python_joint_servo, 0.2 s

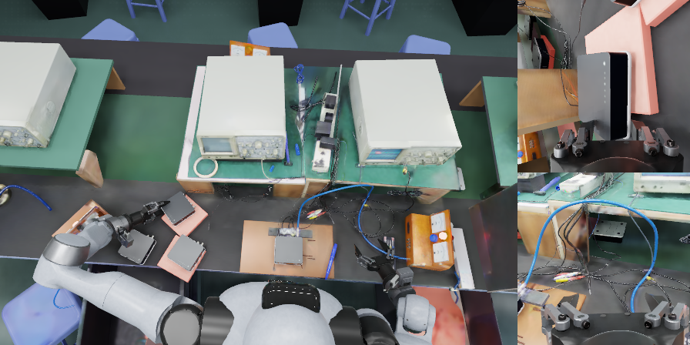R joints -116 73 71 136 23 -32 -38, 301 -326 158, 80 22 -56, 27 -96 0, 90. L joints 148 19 -46 -68 27 -27 -52, 435 462 35, 59 -59 -55, -39 39 -83, 48. Camera 29 45 1307, 42 3 -91, 6 -100 0
right.servo_j([-2.027, 1.267, 1.237, 2.366, 0.406, -0.552, -0.669])
right.gripper.move(0.090)
left.servo_j([2.585, 0.330, -0.799, -1.185, 0.474, -0.474, -0.909])
left.gripper.move(0.048)

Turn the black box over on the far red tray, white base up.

left.servo_j([2.497, 0.282, -0.780, -1.225, 0.501, -0.498, -0.862])
left.gripper.move(0.004)
